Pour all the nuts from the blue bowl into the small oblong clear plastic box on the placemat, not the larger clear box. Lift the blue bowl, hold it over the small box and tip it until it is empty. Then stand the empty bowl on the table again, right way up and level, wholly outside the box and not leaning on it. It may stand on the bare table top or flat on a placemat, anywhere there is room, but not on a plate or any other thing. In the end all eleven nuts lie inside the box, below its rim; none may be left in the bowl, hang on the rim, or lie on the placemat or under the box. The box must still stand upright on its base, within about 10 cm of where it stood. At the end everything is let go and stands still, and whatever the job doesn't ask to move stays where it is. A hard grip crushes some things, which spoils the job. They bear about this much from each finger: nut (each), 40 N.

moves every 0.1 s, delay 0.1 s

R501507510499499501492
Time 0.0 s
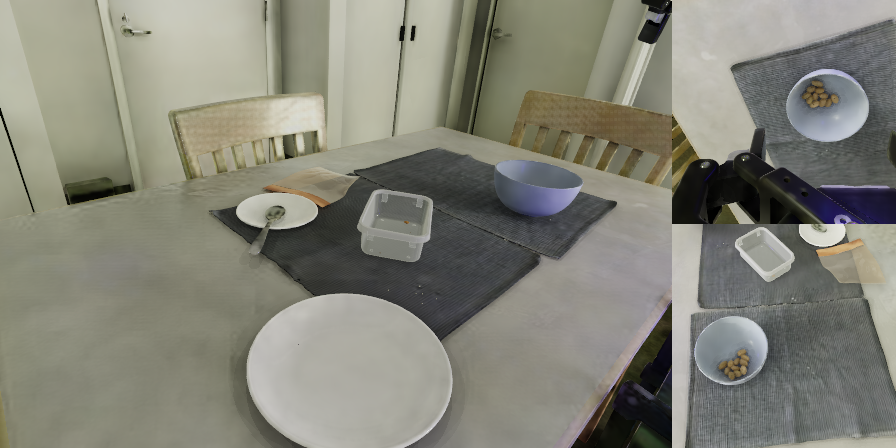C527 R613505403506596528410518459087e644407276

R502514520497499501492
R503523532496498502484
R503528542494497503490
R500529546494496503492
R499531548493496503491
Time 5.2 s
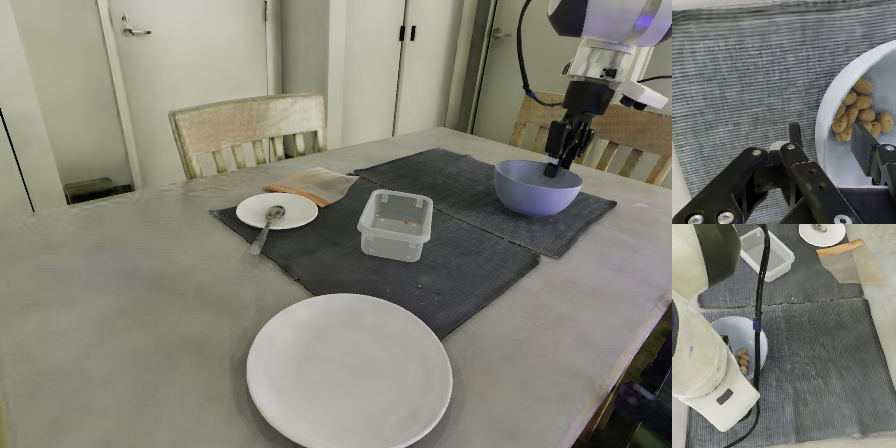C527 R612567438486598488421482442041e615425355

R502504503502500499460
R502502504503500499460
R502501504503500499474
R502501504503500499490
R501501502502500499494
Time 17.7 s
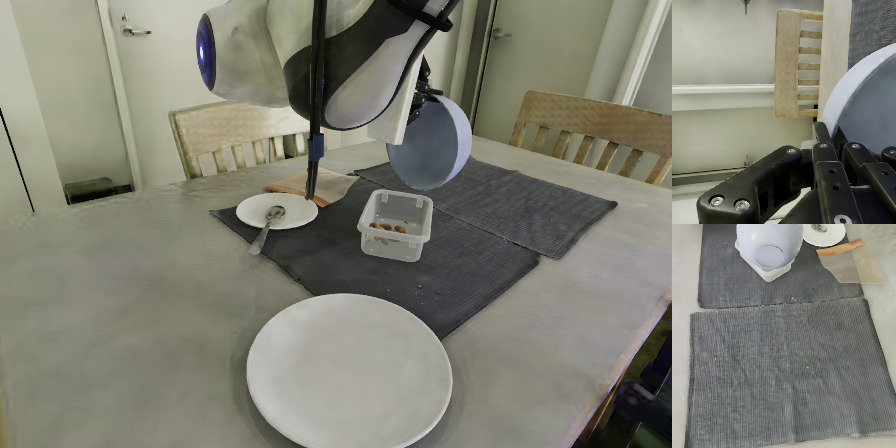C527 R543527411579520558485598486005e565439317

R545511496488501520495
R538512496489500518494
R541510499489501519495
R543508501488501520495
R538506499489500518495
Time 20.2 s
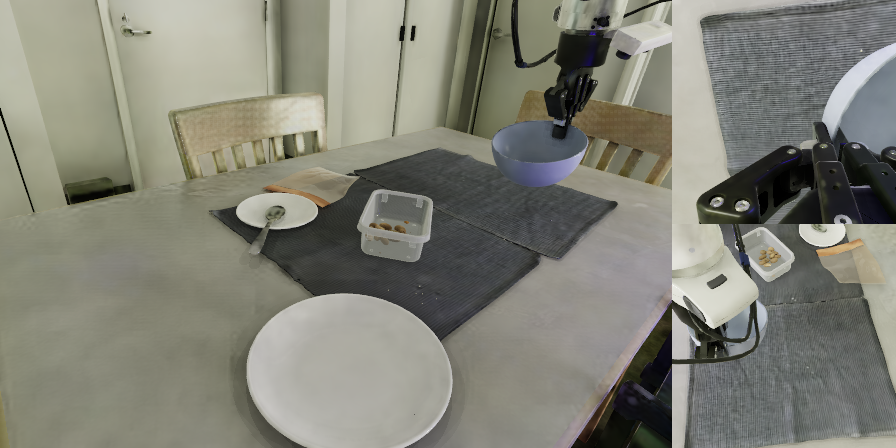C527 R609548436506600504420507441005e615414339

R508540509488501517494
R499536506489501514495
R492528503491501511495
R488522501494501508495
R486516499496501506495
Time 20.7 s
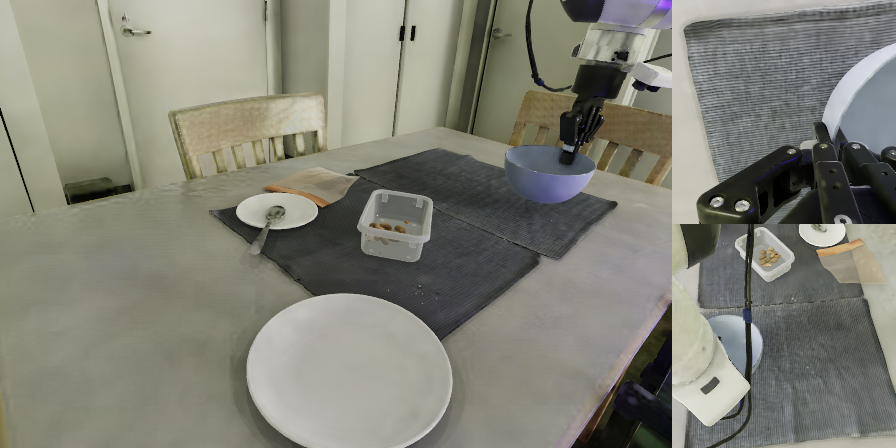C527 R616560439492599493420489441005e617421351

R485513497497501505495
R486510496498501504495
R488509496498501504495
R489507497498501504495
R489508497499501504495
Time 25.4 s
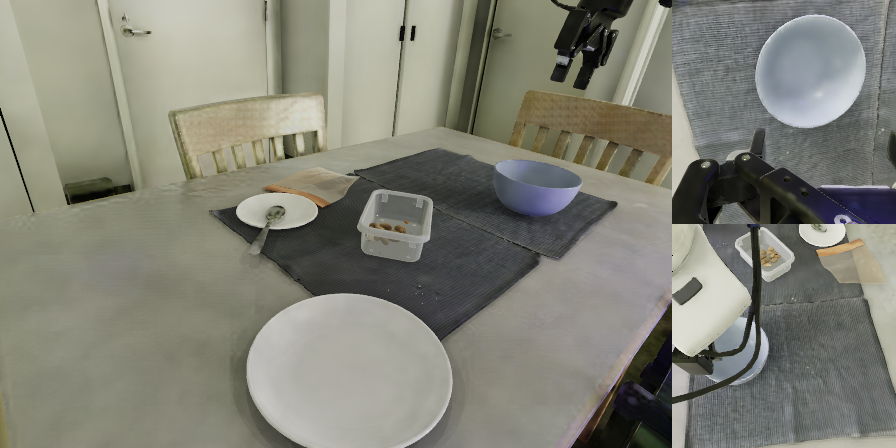C527 R604527436484598492421482442087e622410334

R502499496
R501498498
R500498498
R501498499
hold
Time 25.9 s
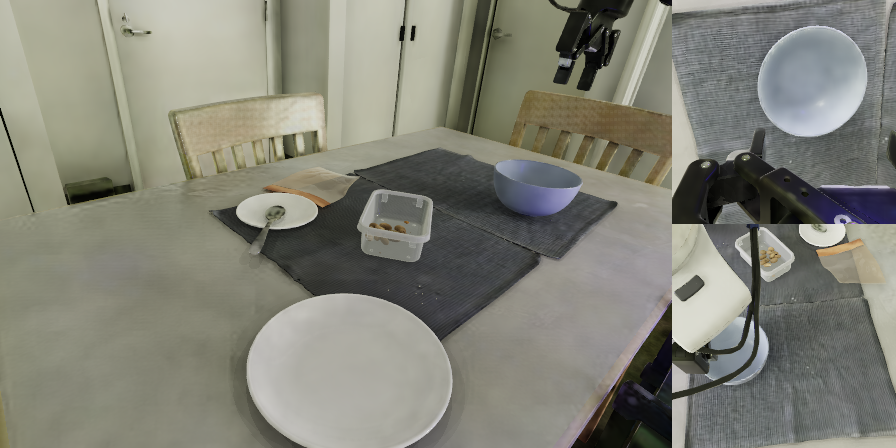C527 R604527435487599490420484442087e622410334

hold
hold
hold
hold
hold
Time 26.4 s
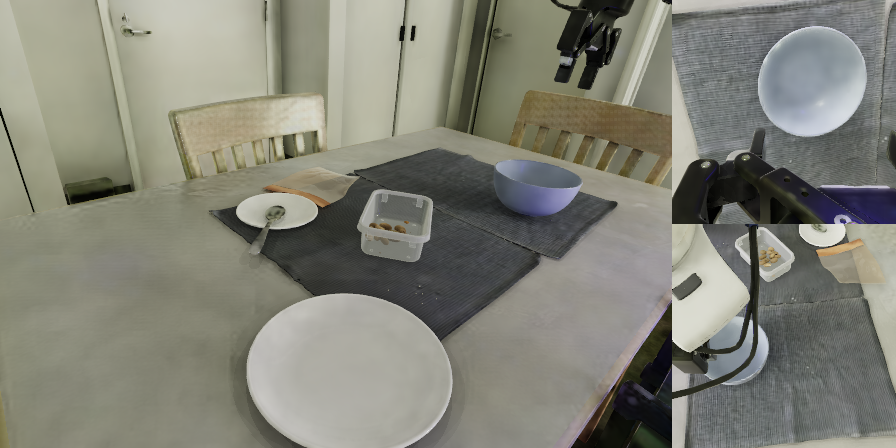C527 R605527435487599490420484442087e622409333

hold
hold
hold
hold
hold
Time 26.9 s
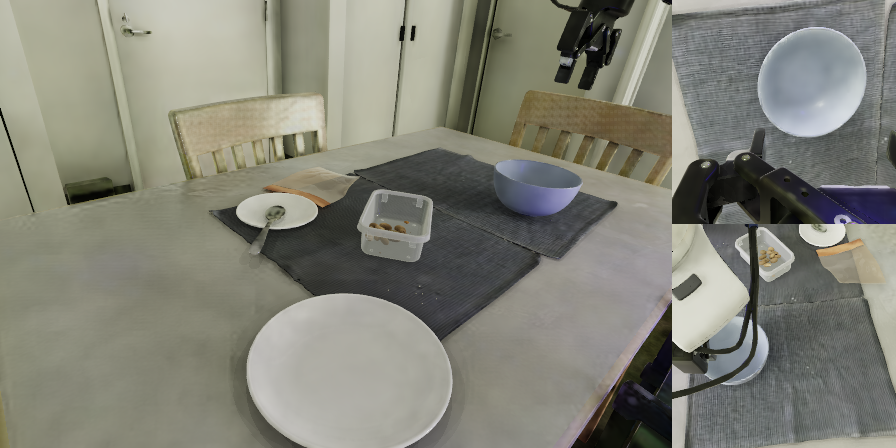C527 R605527435487599490420484442087e622409333

hold
hold
hold
hold
hold
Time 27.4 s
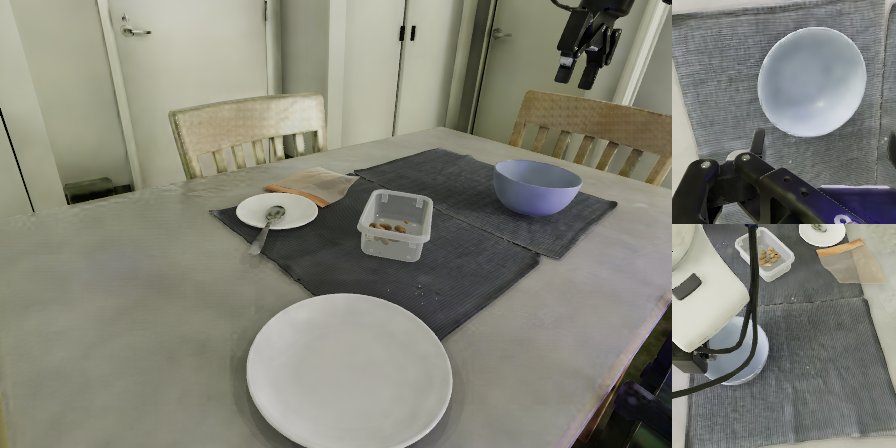C527 R605527435487599490420484442087e622409333

done
